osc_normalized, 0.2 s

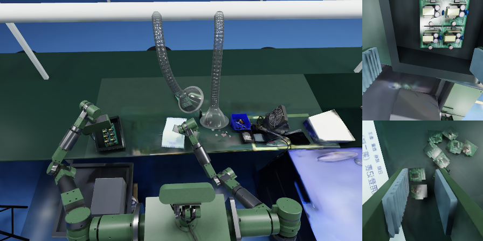R 604 -70 20, 43 -23 -87, -42 -91 3, 25. L 551 459 121, 0 0 -100, 30 -95 0, 86. Camera -141 33 1258, 57 -4 -82, -4 -100 1

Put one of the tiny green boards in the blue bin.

[0.000, -0.003, -0.031, 0.000, 0.000, 0.000, 0.43, 0.000, 0.000, 0.000, 0.000, 0.000, 0.000, -1.00]
